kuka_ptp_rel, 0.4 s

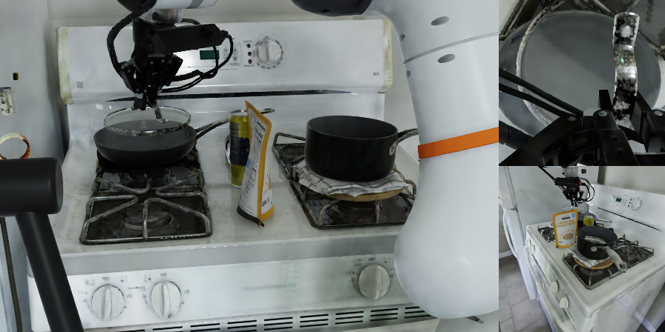R joints 22 25 3 -82 1 123 -10, 688 319 171, 22 15 -96, -55 83 0, 16. Camera -509 361 494, 92 -18 -36, -20 -98 0

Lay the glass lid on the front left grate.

PTP_REL {A1 1.15, A2 -9.82, A3 1.09, A4 -14.14, A5 -0.45, A6 4.37, A7 2.62}
GRIP(0.0)
